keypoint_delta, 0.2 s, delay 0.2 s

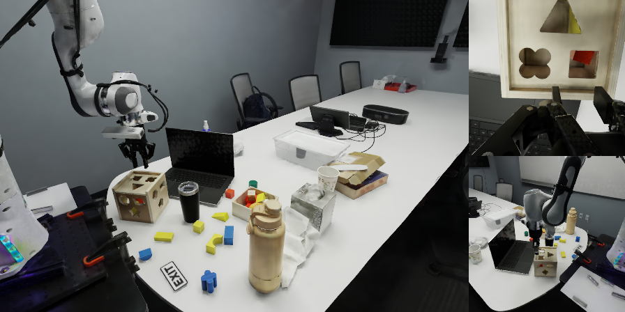R -372 452 865, 0 100 -4, -99 1 15, 40. Camera 629, -1 44 90, 100 2 0

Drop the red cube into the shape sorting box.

R563496521506500508495499486
